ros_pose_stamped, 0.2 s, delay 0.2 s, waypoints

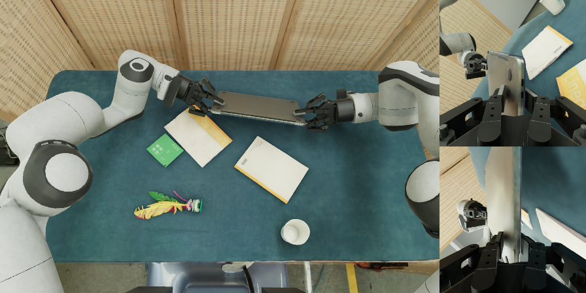R 617 -265 106, -3 96 -27, -63 -23 -74, 21. L 656 6 106, -35 -90 -26, -52 41 -74, 21. Camera 211 0 851, 37 0 -93, 1 -100 1
right_pose: {position: {x: 0.6171, y: -0.2649, z: 0.1059}, orientation: {x: -0.754, y: 0.257, z: 0.215, w: 0.565}}
right_gripper: {position: 0.0209}
left_pose: {position: {x: 0.6563, y: 0.0057, z: 0.1060}, orientation: {x: 0.128, y: -0.782, z: 0.526, w: 0.308}}
left_gripper: {position: 0.0214}

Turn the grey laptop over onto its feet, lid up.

right_pose: {position: {x: 0.6119, y: -0.2661, z: 0.1610}, orientation: {x: -0.700, y: 0.298, z: 0.254, w: 0.597}}
right_gripper: {position: 0.0000}
left_pose: {position: {x: 0.6559, y: 0.0134, z: 0.1599}, orientation: {x: 0.180, y: -0.738, z: 0.552, w: 0.345}}
left_gripper: {position: 0.0003}
